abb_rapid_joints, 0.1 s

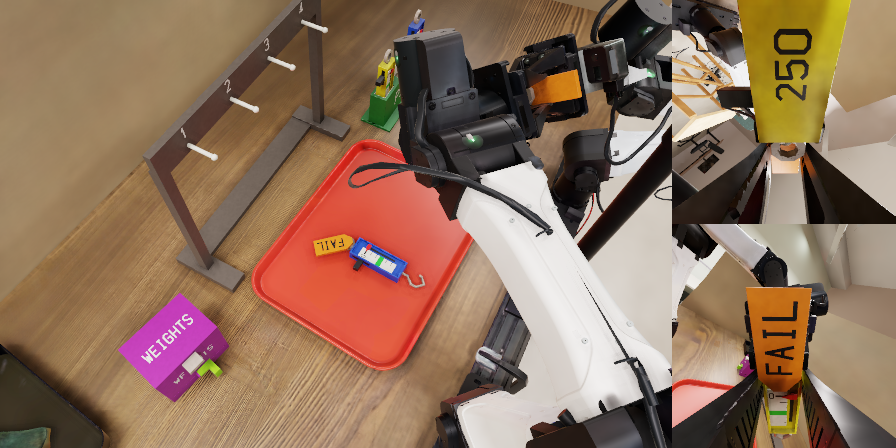R joints 20 21 22 17 -45 -31, 147 -67 366, 39 89 22, 59 -43 68, 36. L joints -41 73 74 -37 69 -102, 125 -64 386, -40 -90 -20, 61 -42 67, 29. Camera 110 415 794, 26 -44 -86, -86 -51 0
T_ROB_R: MoveAbsJ [19.9,20.9,22.3,16.6,-45.0,-31.1], vmax, fine, tool0;
T_ROB_R: g_MoveTo 36.0;
T_ROB_L: MoveAbsJ [-41.0,73.2,73.7,-36.8,69.4,-102.0], vmax, fine, tool0;
T_ROB_L: g_MoveTo 29.2;

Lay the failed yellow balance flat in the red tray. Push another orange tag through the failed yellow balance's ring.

T_ROB_R: MoveAbsJ [15.2,17.9,20.9,16.5,-49.0,-28.5], vmax, fine, tool0;
T_ROB_R: g_MoveTo 25.2;
T_ROB_L: MoveAbsJ [-40.7,72.7,73.6,-36.7,69.1,-102.2], vmax, fine, tool0;
T_ROB_L: g_MoveTo 18.5;
